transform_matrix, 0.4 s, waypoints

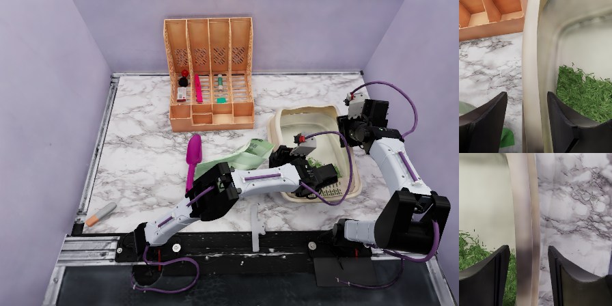R 332 -364 136, 67 -9 -74, 8 -98 20, 45. L 280 -119 116, 94 19 -29, 10 -95 -29, 43. Camera -176 61 928, 50 -2 -87, -2 -100 1
right matrix: 0.741 0.084 0.666 0.332 0.193 -0.977 -0.092 -0.364 0.643 0.197 -0.740 0.136; gripper: 0.045
left matrix: 0.335 0.101 0.937 0.280 -0.243 -0.952 0.189 -0.119 0.911 -0.291 -0.294 0.116; gripper: 0.043

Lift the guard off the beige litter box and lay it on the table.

right matrix: 0.738 0.092 0.669 0.333 0.201 -0.976 -0.088 -0.366 0.644 0.200 -0.738 0.119
left matrix: 0.330 0.091 0.940 0.287 -0.190 -0.969 0.161 -0.120 0.925 -0.231 -0.302 0.119
